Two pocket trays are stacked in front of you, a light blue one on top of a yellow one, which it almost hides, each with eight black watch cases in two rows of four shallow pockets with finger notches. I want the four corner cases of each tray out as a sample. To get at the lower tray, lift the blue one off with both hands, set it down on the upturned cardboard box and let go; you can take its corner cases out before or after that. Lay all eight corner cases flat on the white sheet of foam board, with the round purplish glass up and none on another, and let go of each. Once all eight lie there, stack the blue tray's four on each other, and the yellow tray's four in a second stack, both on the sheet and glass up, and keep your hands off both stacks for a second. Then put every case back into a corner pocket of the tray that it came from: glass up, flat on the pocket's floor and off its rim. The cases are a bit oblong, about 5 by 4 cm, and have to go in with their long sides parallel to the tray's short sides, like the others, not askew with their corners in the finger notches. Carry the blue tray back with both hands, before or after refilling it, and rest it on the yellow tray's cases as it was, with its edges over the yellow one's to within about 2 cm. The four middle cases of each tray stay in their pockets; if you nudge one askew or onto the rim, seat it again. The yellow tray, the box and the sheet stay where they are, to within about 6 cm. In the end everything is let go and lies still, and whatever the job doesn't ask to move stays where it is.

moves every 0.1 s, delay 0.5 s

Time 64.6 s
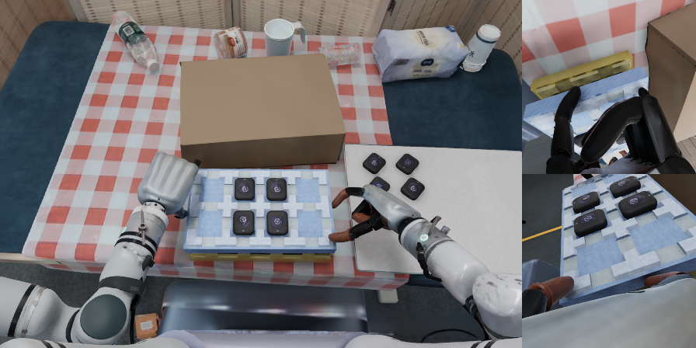C560 R539660316415553502520528594069e617579271 L466660330542589517518474595075e405599272

R486467512500494502500 L507470511500499497500
R486468519500494503500 L506470517
R485472521500495503500 L506474520500499497500
R485476525500494502500 L505477524
R485480527500494502500 L506481526501500498500
R485484529500495501500 L506484528
R486487529500495501500 L507487529500501498500
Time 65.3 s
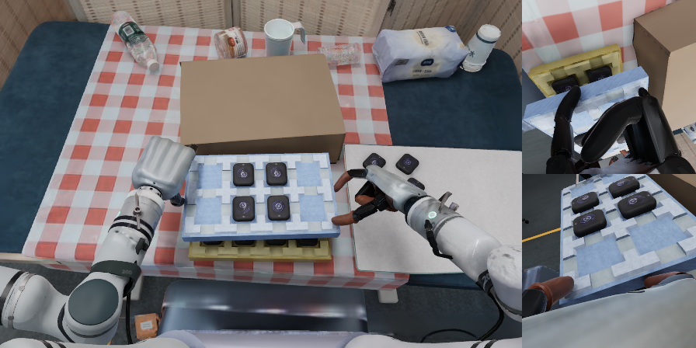C560 R539650322415553500517528594069e617569276 L465649334542589518515474595075e403596274

R485489529500495502500 L506490531500500498500
R486492529500496502500 L507492531
R485494529500496501500 L506494531501501499500
R485495530500495501500 L506495531
R485498530499496502500 L506497532
